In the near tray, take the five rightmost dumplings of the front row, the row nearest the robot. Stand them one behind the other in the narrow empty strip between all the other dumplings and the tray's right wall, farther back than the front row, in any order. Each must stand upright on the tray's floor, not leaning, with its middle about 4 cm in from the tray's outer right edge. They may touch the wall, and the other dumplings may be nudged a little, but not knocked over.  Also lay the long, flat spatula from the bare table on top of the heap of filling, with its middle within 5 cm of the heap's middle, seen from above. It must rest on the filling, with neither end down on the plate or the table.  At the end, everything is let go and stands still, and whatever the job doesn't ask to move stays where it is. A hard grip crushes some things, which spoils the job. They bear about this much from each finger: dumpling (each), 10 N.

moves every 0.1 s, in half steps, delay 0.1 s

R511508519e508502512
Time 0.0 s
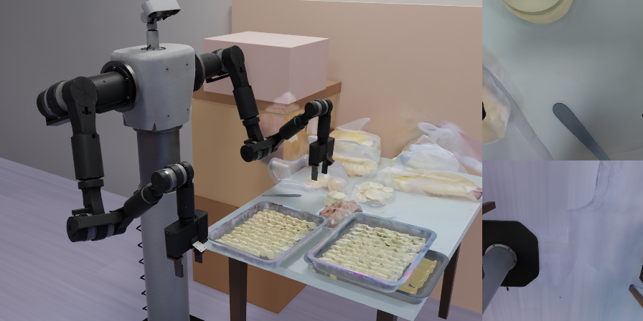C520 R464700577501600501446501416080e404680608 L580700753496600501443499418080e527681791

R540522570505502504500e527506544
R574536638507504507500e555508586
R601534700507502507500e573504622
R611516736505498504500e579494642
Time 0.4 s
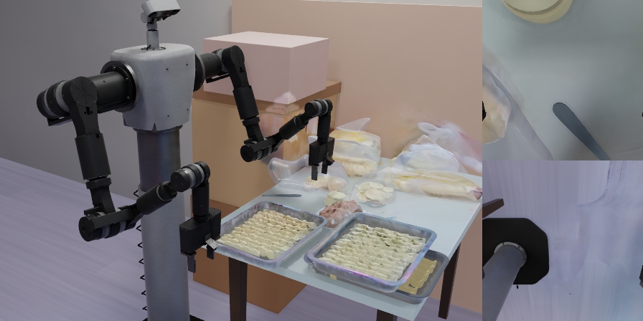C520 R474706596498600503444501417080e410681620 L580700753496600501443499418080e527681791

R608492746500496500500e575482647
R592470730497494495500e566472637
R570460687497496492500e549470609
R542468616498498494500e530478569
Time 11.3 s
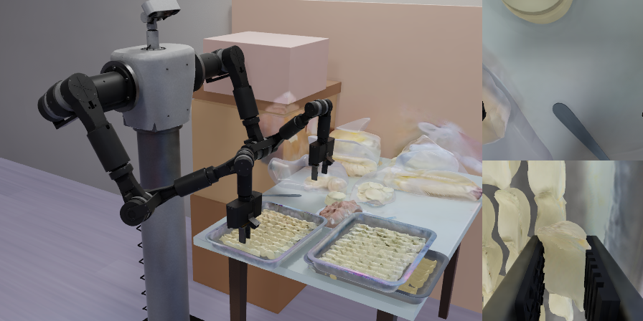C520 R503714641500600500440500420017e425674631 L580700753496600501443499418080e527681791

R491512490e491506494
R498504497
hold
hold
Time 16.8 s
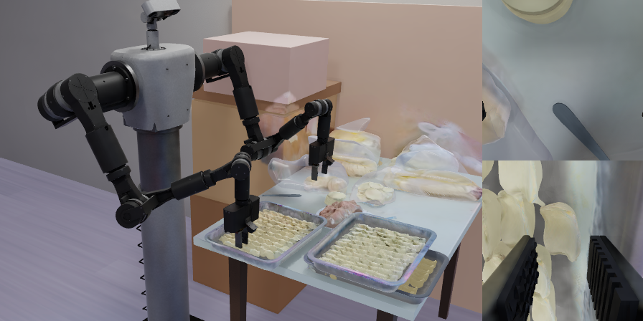C520 R501714639500600500440500420025e423675629 L580700753496600501443499418080e527681791

R503474501
R503486501
R503494501
hold
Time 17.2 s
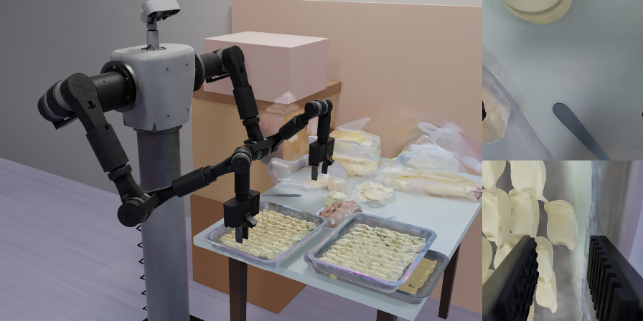C520 R502711639500600500440500420025e424675629 L580700753496600501443499418080e527681791

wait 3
R477504523498496501500e485514510
R421508573498490501500e449540532
R376508613500484500500e418560550
R390506598502486499500e426548545
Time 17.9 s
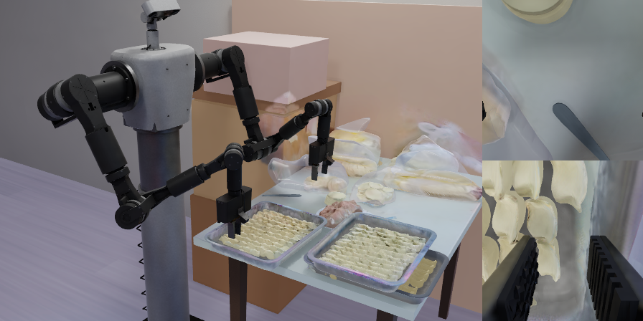C520 R488710651500600499445499417025e419679632 L580700753496600501443499418080e527681791

R448504547503492501500e464522522
R488502511
hold
hold
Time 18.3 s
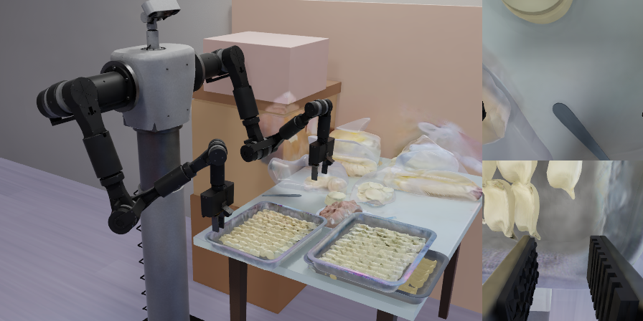C520 R481711657500600500448500415025e412683637 L580700753496600501443499418080e527681791

hold
R503510505e498502504
R509524513e495504511
R508528516e496504512
R502514511e497502507
R501504504
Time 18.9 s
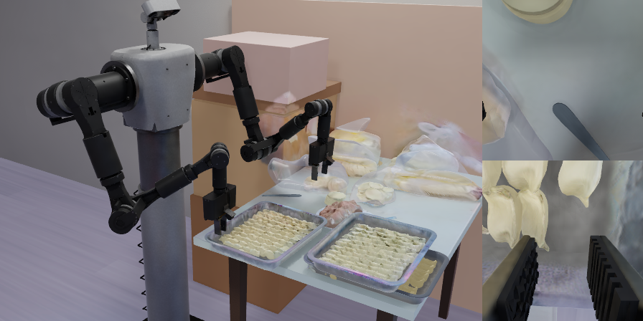C520 R483714659500600500448500415025e411684638 L580700753496600501443499418080e527681791

hold
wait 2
R504508499
R509516499
R510518501500498500500
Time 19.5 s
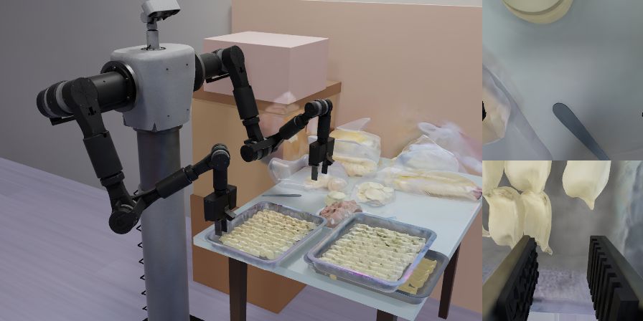C520 R484716659500600500448500415025e411684638 L580700753496600501443499418080e527681791

R510516501
R509514499e504496485
R507512500500498500500e503496483
R507510496
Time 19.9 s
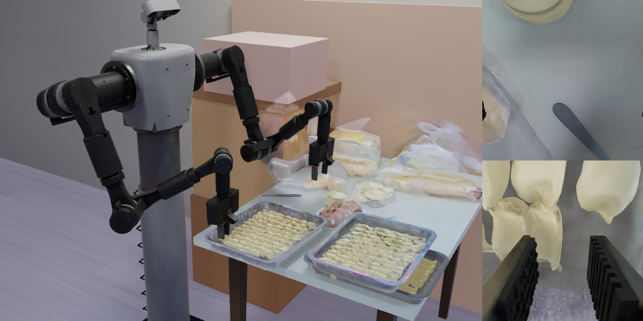C520 R486719660500600500449500414025e412683638 L580700753496600501443499418080e527681791

R506510498
R503510501
R501508502
R501510502
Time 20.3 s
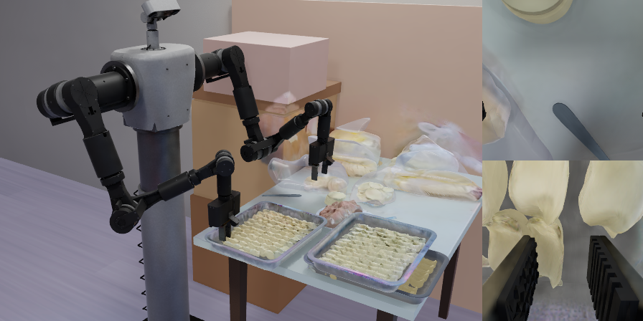C520 R487721660500600500449501414025e412683637 L580700753496600501443499418080e527681791

R501508502
R501504502
R502502503e505496489
R502500506e506496491
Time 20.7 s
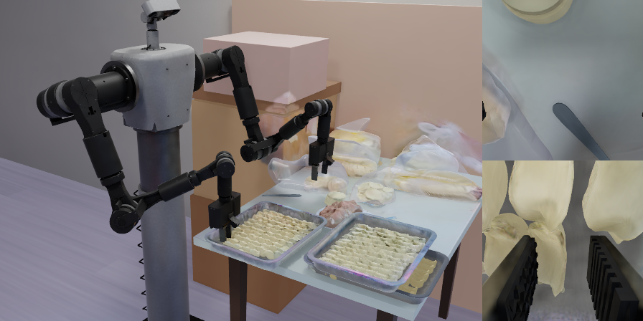C520 R487722661500600501449501414025e412683637 L580700753496600501443499418080e527681791

R504500502
R503500505
R503500505
R502500503
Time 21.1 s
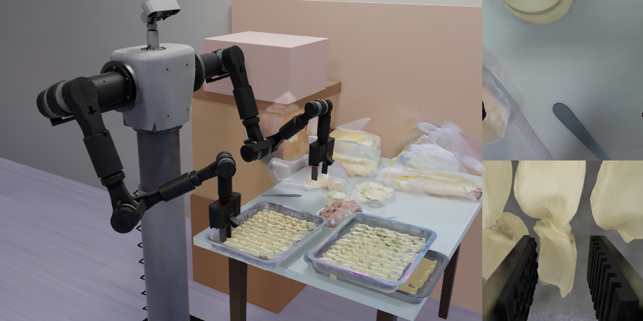C520 R488722661500600500449500414025e412683636 L580700753496600501443499418080e527681791

R501502502
R501504502
R501506502
R500506500
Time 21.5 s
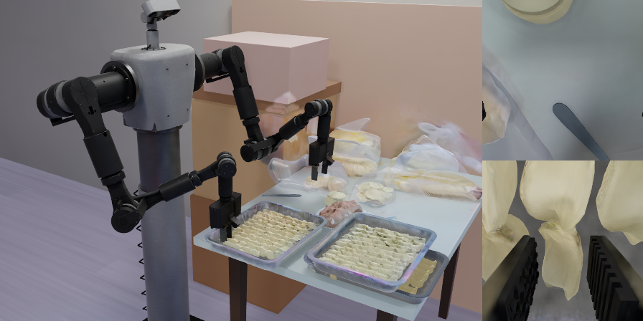C520 R488723661500600500449500414025e412683636 L580700753496600501443499418080e527681791

R500504500
R500504500e502498489
R500504500e502498489
R501504497
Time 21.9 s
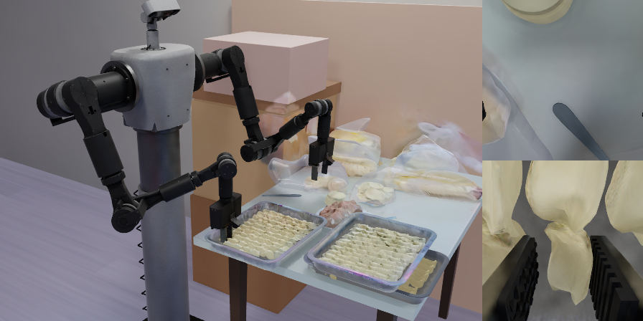C520 R488724662500600500449500414025e412683636 L580700753496600501443499418080e527681791

hold
hold
hold
R500500500500498500495
R500500500500498500495
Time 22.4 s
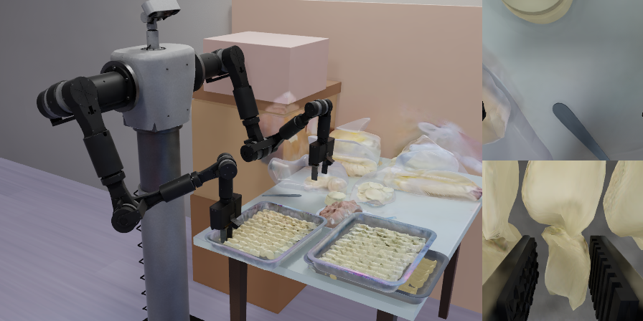C520 R488724662500600500449500414024e412683635 L580700753496600501443499418080e527681791

R500500500500500500495
R500500500500500500495
R500500500500500500495
R500500500500500500495
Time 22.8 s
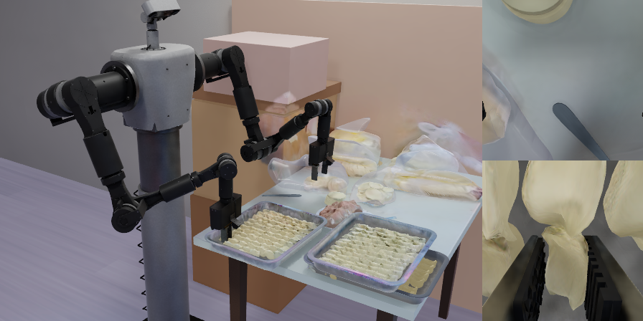C520 R488724662500600500449500414016e412683635 L580700753496600501443499418080e527681791

R500500500500500500495
R500500500500500500495
hold
hold
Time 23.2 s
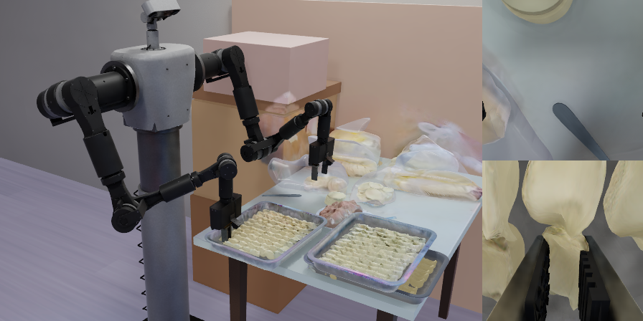C520 R488724662500600500449500414013e413682635 L580700753496600501443499418080e527681791

hold
R500488500
R500474500
R503470501
R502470499
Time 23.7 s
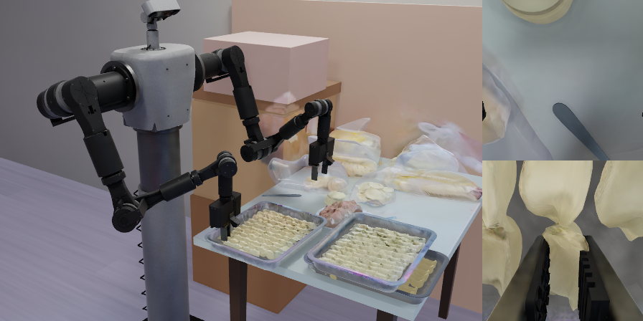C520 R488722661500600500450500414012e413682635 L580700753496600501443499418080e527681791

R500470500
R503470501
R503470501
R503470501
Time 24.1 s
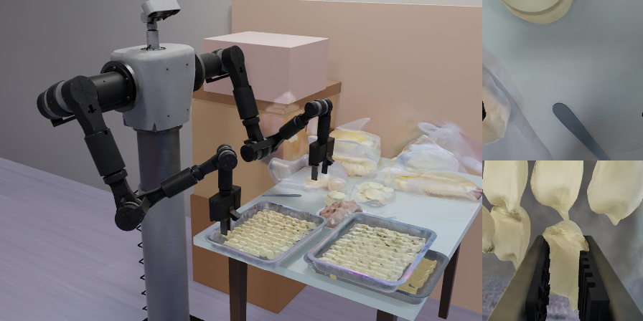C520 R487716661499600500450499413012e416681635 L580700753496600501443499418080e527681791

R503470501e516488484
R503482501e512490485
R502494496
hold
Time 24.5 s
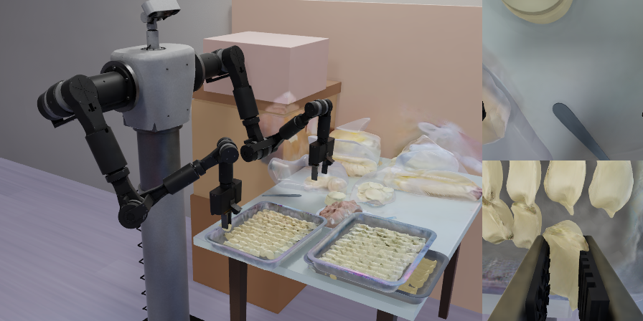C520 R488711662500600501450501414012e419678632 L580700753496600501443499418080e527681791

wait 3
R520506469500506500500e509492484
R556514412500520500500e523476456
R564514394498524501500e526472449
R534504439498512501500e514482471
